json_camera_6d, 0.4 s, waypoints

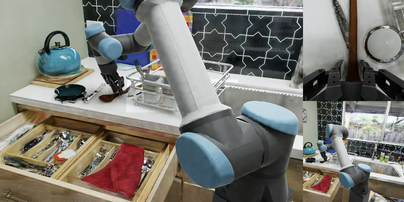R -152 -48 1219, 24 78 58, 71 27 -65, 34. Camera 749, 0 -90 -43
{"arm": {"position": [-0.152, -0.048, 1.219], "rotation": [0.663, -0.569, 0.487, 0.710, 0.272, -0.649], "gripper": 0.034}}

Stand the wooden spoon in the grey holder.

{"arm": {"position": [-0.151, -0.044, 1.222], "rotation": [0.663, -0.569, 0.486, 0.710, 0.272, -0.649], "gripper": 0.034}}
